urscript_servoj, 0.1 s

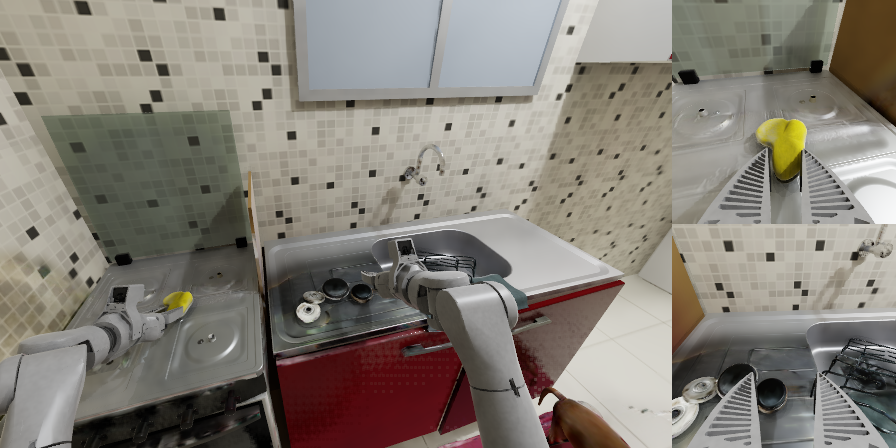R joints -47 2 -13 -128 -2 -74 1, 637 -91 120, 82 18 -54, 21 -98 0, 77. L joints 56 6 -31 -118 14 56 -37, 568 480 38, 81 7 -58, 9 -100 0, 40. Base. Camera 48 25 616, 87 1 -50, 1 -100 0
servoj([-0.8206, 0.0317, -0.2209, -2.2392, -0.0431, -1.2992, 0.0221]) # right
rq_move(92) # right
servoj([0.9855, 0.0991, -0.5463, -2.0516, 0.2400, 0.9713, -0.6522]) # left
rq_move(170) # left
set_base([0.000, 0.000, 0.0000])

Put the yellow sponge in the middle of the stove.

rq_move(89) # right
servoj([0.9731, 0.1370, -0.5984, -1.9992, 0.2755, 0.9289, -0.7745]) # left
rq_move(214) # left
